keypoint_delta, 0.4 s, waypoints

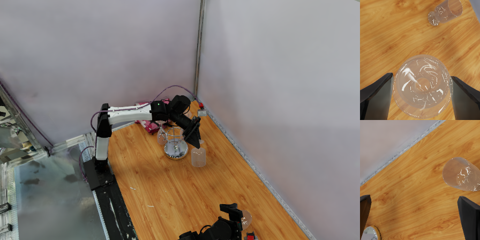R 215 884 272, 82 33 46, 16 65 -74, 92. L 90 874 610, 81 44 -39, -11 -54 -83, 56. Camera 1174, 0 76 65, 100 0 0

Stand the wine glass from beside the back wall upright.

R436467507486401492483476595 L486490448530447549515428454
